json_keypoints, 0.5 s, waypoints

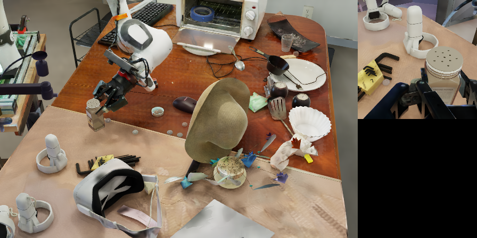R 358 -281 108, -71 -56 -42, -62 78 0, 42. Camera 560 -1400 1009, 5 76 -65, 100 -6 0
{"arm": {"points": [442.7, -212.9, 158.5, 377.2, -305.1, 107.8, 338.4, -256.3, 107.5]}}

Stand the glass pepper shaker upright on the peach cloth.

{"arm": {"points": [450.5, -216.3, 130.4, 375.1, -296.3, 81.0, 360.4, -278.9, 80.6]}}
